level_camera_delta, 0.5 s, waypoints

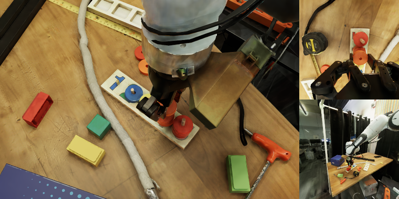R 33 476 232, 1 100 0, -63 1 -78, 35. Camera 546, 0 89 45, 100 0 0

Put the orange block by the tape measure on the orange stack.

R499504498500500500489
